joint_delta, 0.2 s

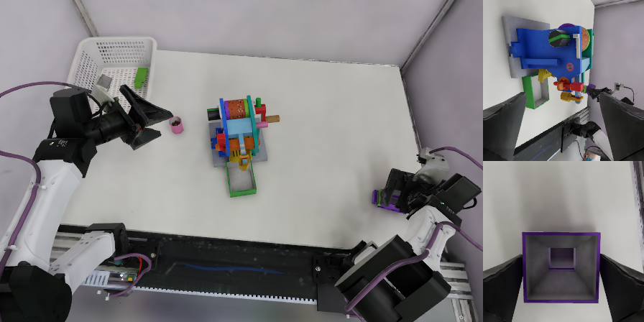R joints -47 57 26 -20 -25 -28, 205 -444 61, 69 -13 -71, -18 -98 0, 85. L joints 6 54 44 -22 40 -47, 276 204 233, 72 -58 -39, 6 -50 87, 84. Camera -122 -14 829, 46 2 -89, 7 -100 1

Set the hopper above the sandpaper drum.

R500500499502500500501 L500500500500500500501
